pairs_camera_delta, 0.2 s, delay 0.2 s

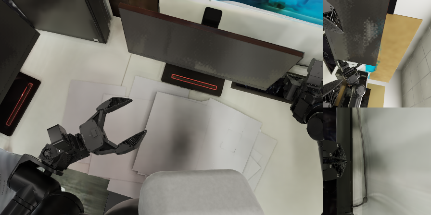R 463 -110 1117, 18 -44 88, 96 27 -6, 0. L -53 16 823, 89 -46 -1, 42 83 -37, 92. Camera 1129, 0 -21 -98

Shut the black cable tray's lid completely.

R: position x=-3 y=+12 z=+5 rotation rx=-0.1 ry=+0.0 rz=+0.0 | L: rotation rx=+0.1 ry=+0.1 rz=+0.0 grip=-1
